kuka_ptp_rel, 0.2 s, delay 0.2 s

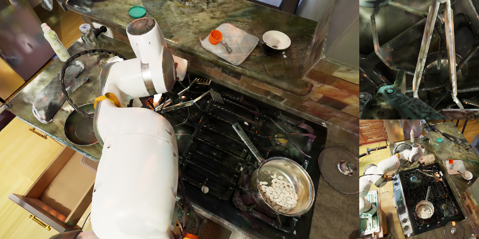R joints 9 33 21 -80 -25 118 67, 696 278 358, 20 -9 -97, 52 85 3, 88. Camera 319 41 987, 42 21 -88, 49 -87 3

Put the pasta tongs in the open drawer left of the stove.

PTP_REL {A1 -0.13, A2 0.20, A3 0.17, A4 0.26, A5 -0.01, A6 -0.15, A7 0.01}
GRIP(88.3)
